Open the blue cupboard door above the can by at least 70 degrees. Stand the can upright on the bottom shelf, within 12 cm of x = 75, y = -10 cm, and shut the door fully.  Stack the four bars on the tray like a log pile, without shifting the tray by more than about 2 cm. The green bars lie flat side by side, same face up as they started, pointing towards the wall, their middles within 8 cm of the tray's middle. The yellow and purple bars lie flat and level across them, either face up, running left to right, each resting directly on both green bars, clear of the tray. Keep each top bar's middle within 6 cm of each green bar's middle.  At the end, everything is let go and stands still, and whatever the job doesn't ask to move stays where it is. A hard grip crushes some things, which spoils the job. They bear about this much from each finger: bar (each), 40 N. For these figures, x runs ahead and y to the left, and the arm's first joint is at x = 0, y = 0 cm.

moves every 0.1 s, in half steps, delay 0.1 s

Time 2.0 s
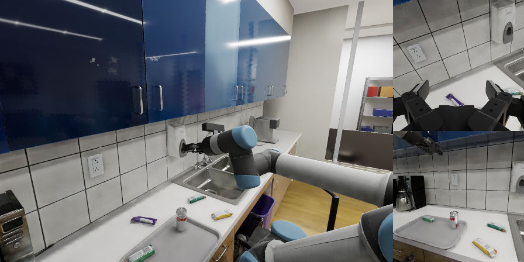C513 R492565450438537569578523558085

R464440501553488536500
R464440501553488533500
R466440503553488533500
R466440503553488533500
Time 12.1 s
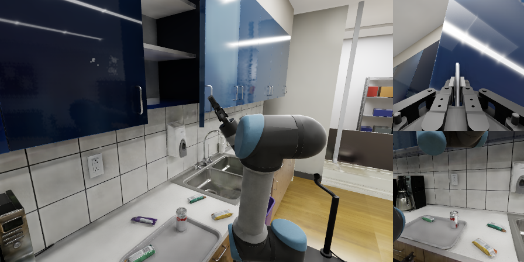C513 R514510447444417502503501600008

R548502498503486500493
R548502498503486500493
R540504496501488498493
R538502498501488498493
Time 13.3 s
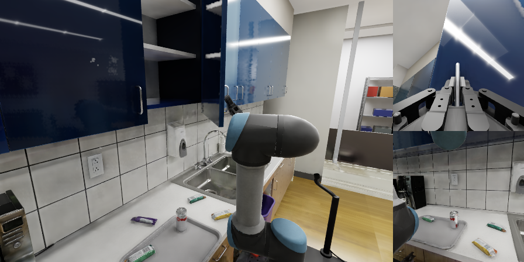C513 R530510449445417492486500599007

R539504504503488500493
R539502504503488500493
R543502506503486500493
R544504507503486500493
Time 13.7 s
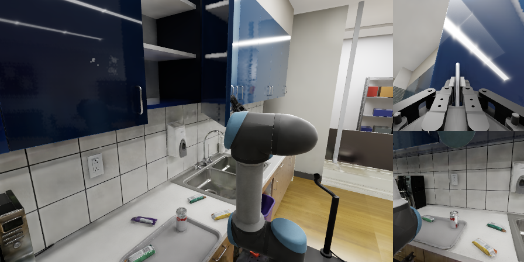C513 R535510450446417489480500598007

R546504508503486500493
R547504509503486500493
R547504509503486500493
R549504511503486500493
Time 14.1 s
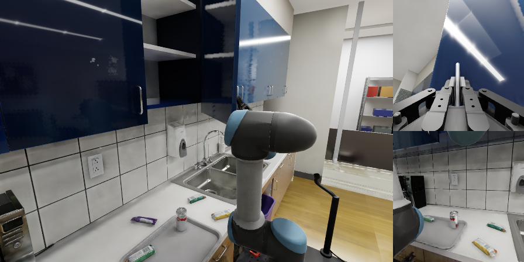C513 R541510451446417486475500597007

R539504508503488500493
R539504508503488500493
R537504510503488500493
R541504512503486500493
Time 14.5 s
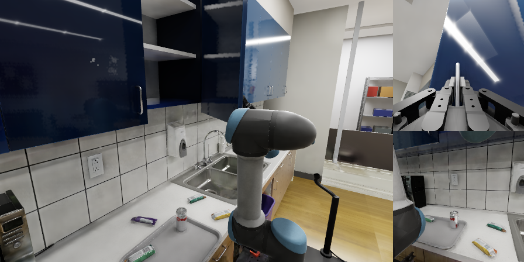C513 R546510453447417483469500595007

R542504513503486500493
R546504516503486500493
R546504516503486500493
R547504517503486500493
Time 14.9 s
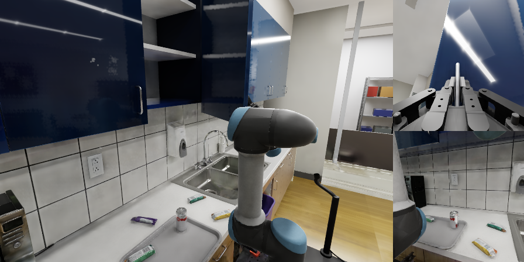C513 R550510455448417480464500593007

R547504517503484500493
R538504512502488501493
R538504512502488501493
R537504514502488501493
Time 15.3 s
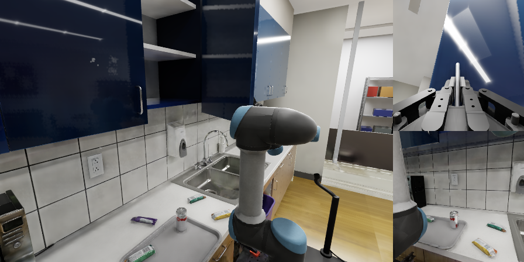C513 R556510458449417477458500591007

R540504516503486500493
R543504519503486500493
R544504522503486500493
R544504522503486500493
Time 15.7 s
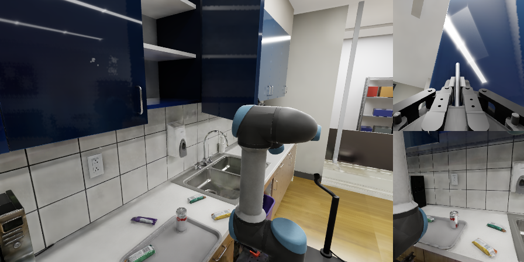C513 R560510460451417474454500589007

R544504522503486500493
R545504523503486500493
R537504517503488500493
R536504519502488501493
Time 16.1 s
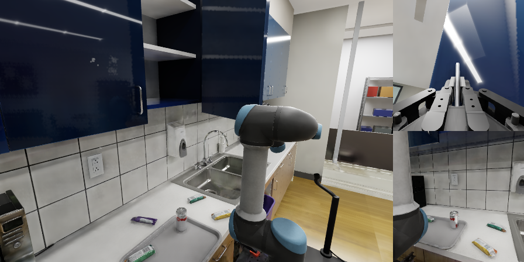C513 R565510463452417471448500586007

R535504520502488501493
R538504522502486501493
R540504524502486501493
R540504526503484500493
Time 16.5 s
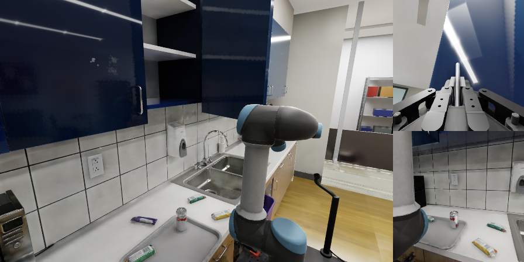C513 R569510466454417469444500583007

R540504526503484500493
R540504526503484500493
R538504525503486500493
R534504522502488501493
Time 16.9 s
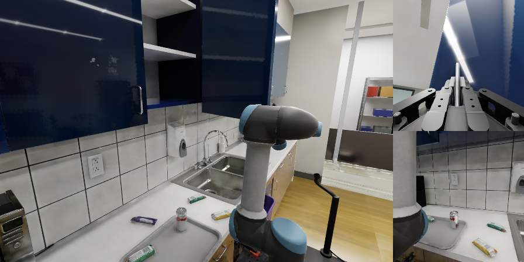C513 R573510470456417466439500579007

R530504519502488501535
R529504518502490501535
R526504516502490501535
R524500515500492503540
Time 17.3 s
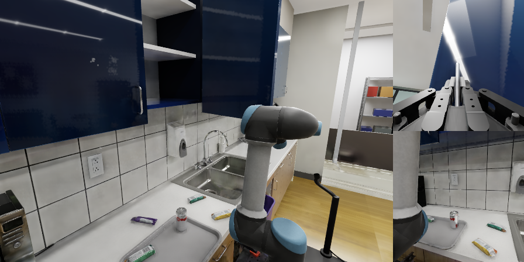C513 R576510473457417464435500576011

R522498514499496504540
R518496513496498505540
R518494513495498506540
R516494512495500506540
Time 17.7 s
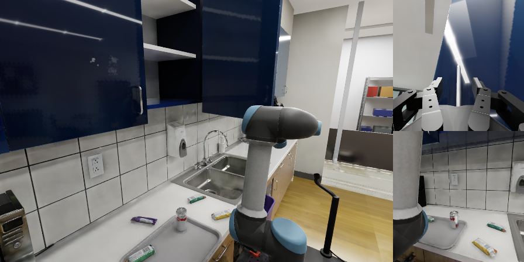C513 R579509475459416463434499575049

R515494511495500506533
R513494509495500506522
R513494509495500506508
R511496508495500506500
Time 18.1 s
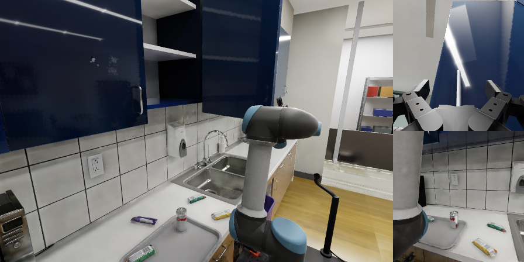C513 R581509476461415465434499575084

R511496508496500505500
R510498507496500505500
R510498507
R508498506
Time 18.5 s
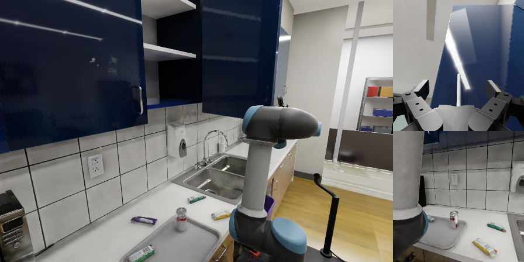C513 R582508477463413466433499575085

R508498506496500505500
R508498506
R508498506
R508498506496500505500
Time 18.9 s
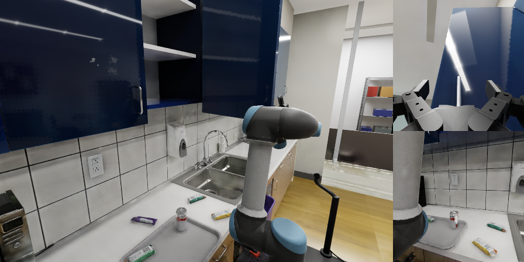C513 R582507477464413467433499575085

R508498506
R508498506
R508498506496500505500
R506498505
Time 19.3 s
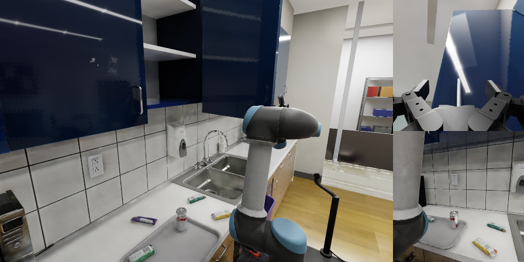C513 R583507478465412468433499575085

R505500504
R505500504
R503502502
R504502501
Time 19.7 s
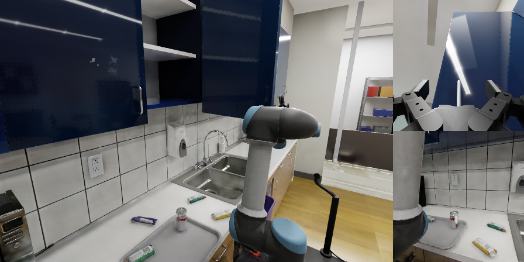C513 R584507479466411469433499575085

hold
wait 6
R499500502499502502500
R499498509495504506500
R499496519488510516500
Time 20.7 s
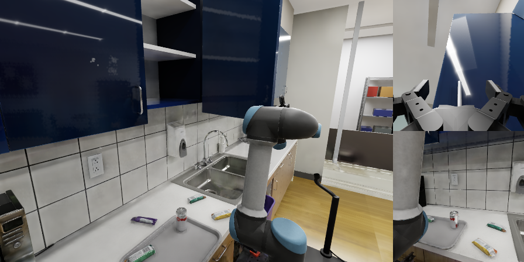C513 R584507479467411469434499575085

R497494532480516528500
R495496548470522538500
R493502564460530545500
R489512581448538549500
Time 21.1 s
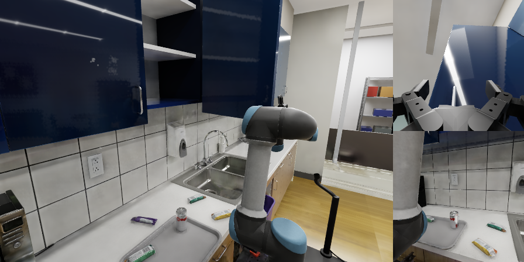C513 R584507483475406478439498579085

R485526596438544549500
R479546611426552545500
R471570622415556540500
R462598628405558530500
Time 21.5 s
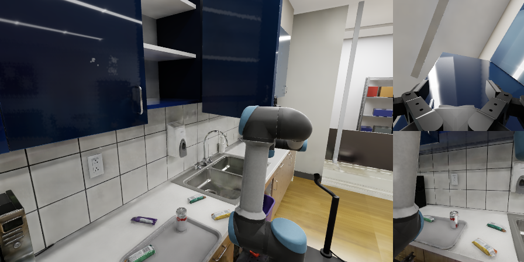C513 R583509494494400505453507588085

R451626630396558518500
R440654624389556504500
R428678613385552491500
R418698596385546479500
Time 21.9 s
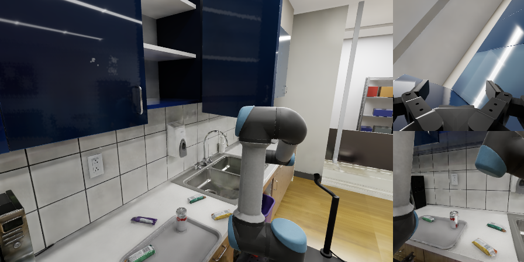C513 R579523510511411545473541587085

R411710576389540469500
R409714555394532463500
R409710533402524459500
R415696515411516456500
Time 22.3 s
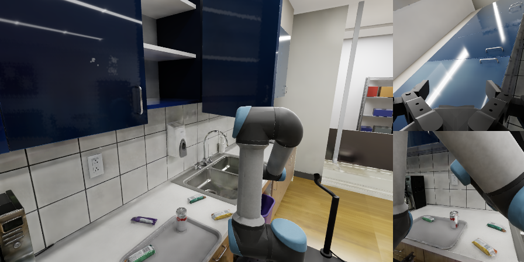C513 R569548521515440579493579561085

R426674501423510459500
R437644492440504464500
R454604489455502473500
R468566489473500483500
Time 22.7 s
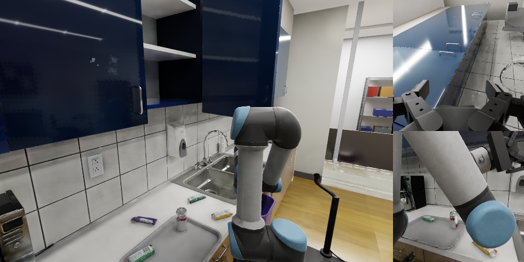C513 R560570522512468594511594531085

R481536492485500489500
R489516495494500495500
R494504495
R495500496
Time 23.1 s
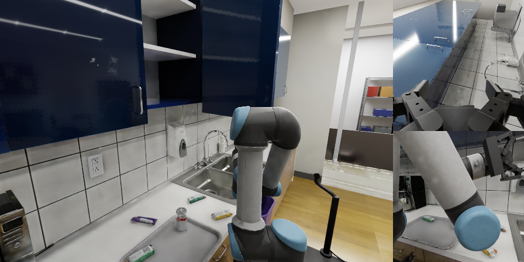C513 R558576522511476596516596522085

R495498496
R497498498
R497496498
hold
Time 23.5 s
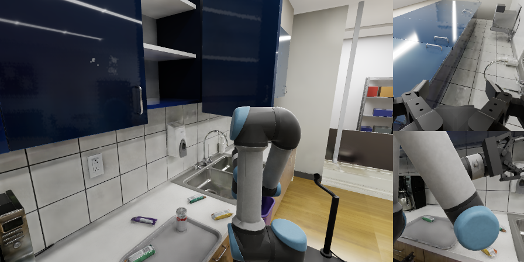C513 R558577521510476597516596522085

hold
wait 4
R494506501497498498500
R474522501493496493500
R442544498486492482500
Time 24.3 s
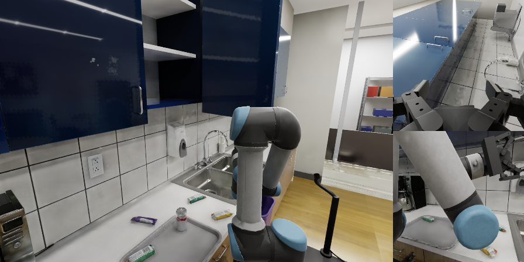C513 R557576521510476597517596522085

R405574491475488470500
R366606480466482455500
R331636464459476441500
R303662442453470424500
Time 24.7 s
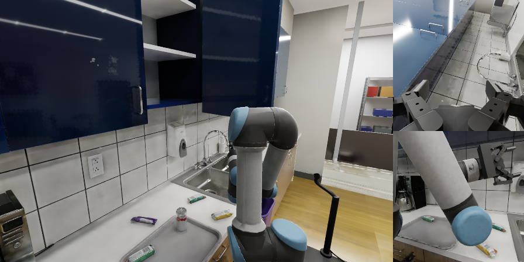C513 R547583520503484599526595515085

R341632447463474439500
R327646425463468429500
R322658399464460417500
R357628414472468433500
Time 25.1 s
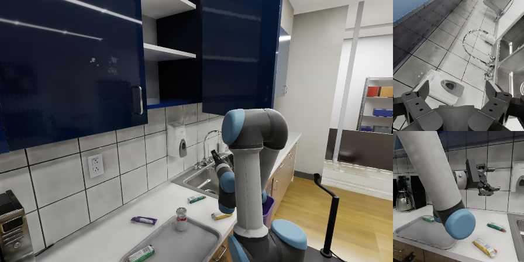C513 R526600514490502599551586504085

R348646386471460420500
R347656360474452410500
R379626384479460426500
R378638358484452417500
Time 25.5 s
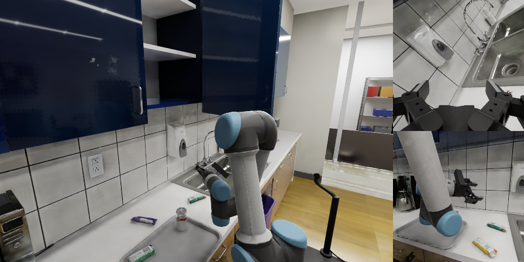C513 R507617501477519595575566505085

R387640342487446412500
R393646324490440404500
R404644318493438404500
R425630327495440410500
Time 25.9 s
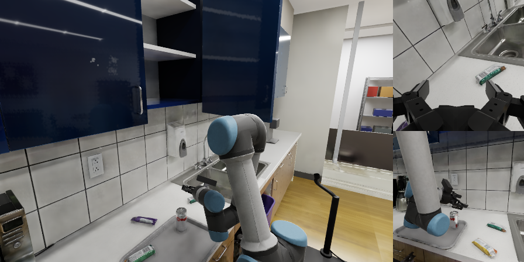C513 R492633483467535588591536520085

R446608353499448426500
R465580388501460444500
R481552427501474464500
R492532457501486478500
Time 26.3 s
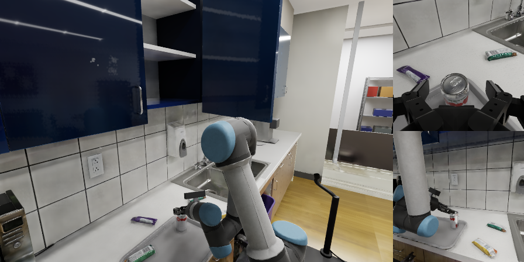C513 R485646465462547579591506540085

R496518478499492487500
R500512490499496494500
R501508496
R500506497
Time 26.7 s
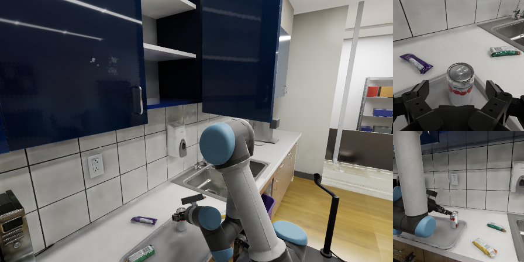C513 R484649461461550578590500544085

R501504498
hold
hold
hold
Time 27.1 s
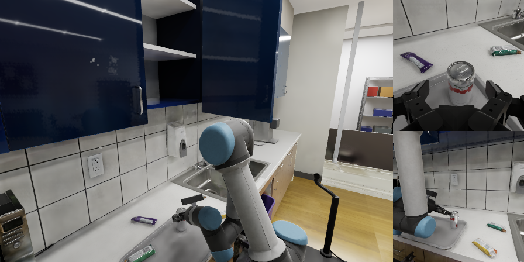C513 R484650461461550577589500545085

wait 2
R496508509
R494516515
R491526523
R489530529
R488532531
R488530531
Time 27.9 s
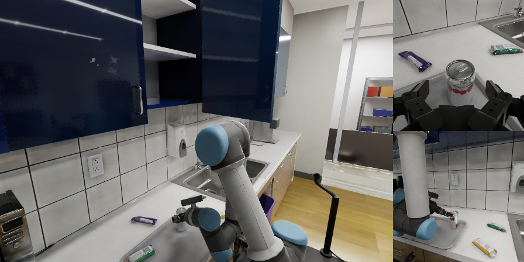C513 R483652463461550577589500545085

R489524526
R490522525
R491520523
R489520522
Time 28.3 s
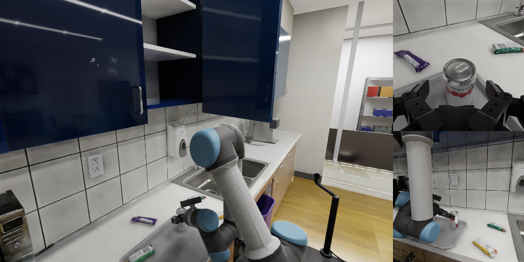C513 R482656466461550577589500545085

R490520520
R492518519
R492516519
R493514517
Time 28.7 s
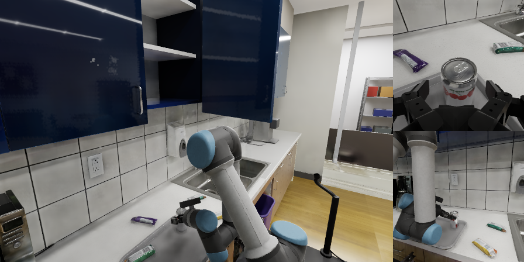C513 R481658468461550577589500545085

R494512515
R492512514
R493510513
R493510513
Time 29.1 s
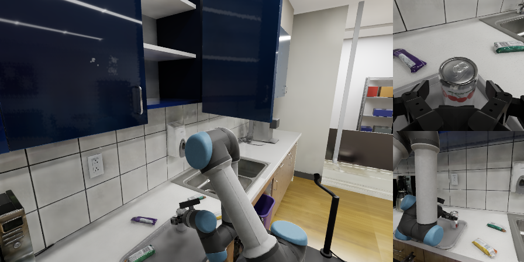C513 R481660470461550577589500545085

R495508511
R496508509
R496506509
R496506509
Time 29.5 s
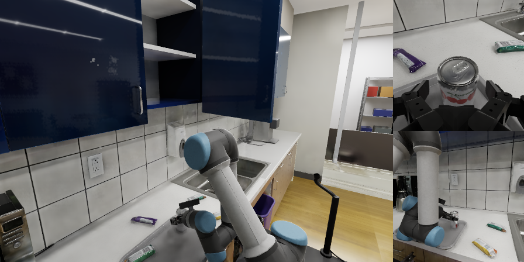C513 R480661471461550577589500545085

R496506509
R494504508
R495504506
R495504506
